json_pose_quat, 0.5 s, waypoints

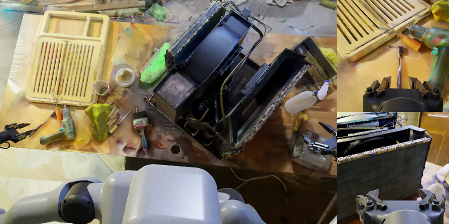R 302 -569 329, 70 41 -59, 51 -86 1, 89. L 248 675 63, 45 -36 -82, -63 -77 -1, 41. Camera 119 -25 1293, 21 2 -98, 8 -100 0
{"right": {"position": [0.302, -0.569, 0.329], "rotation": [0.115, -0.859, -0.237, -0.439], "gripper": 0.089}, "left": {"position": [0.248, 0.675, 0.063], "rotation": [0.098, 0.898, -0.322, 0.284], "gripper": 0.041}}

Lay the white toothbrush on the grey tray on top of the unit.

{"left": {"position": [0.267, 0.660, 0.016], "rotation": [0.101, 0.896, -0.329, 0.282], "gripper": 0.035}}
